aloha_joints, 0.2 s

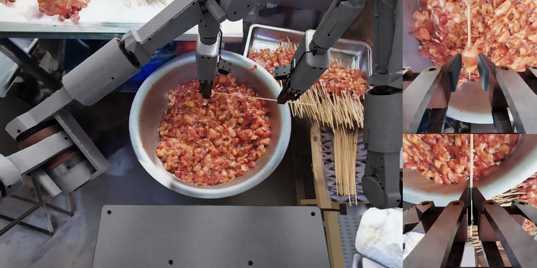R joints 141 -92 -102 -79 10 129 -66, 501 -201 453, 0 0 -100, 99 -15 0, 2. L joints -134 -108 145 -69 -27 107 37, 531 3 449, 1 0 -100, -99 14 -1, 24. Camera 215 9 953, 35 2 -94, 0 -100 -2
[-2.346, -1.889, 2.533, -1.201, -0.480, 1.876, 0.637, 0.31, 2.461, -1.614, -1.784, -1.374, 0.179, 2.243, -1.150, 0.03]

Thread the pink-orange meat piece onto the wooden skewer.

[-2.365, -1.949, 2.552, -1.120, -0.479, 1.842, 0.623, 0.26, 2.456, -1.612, -1.785, -1.384, 0.181, 2.241, -1.155, 0.00]
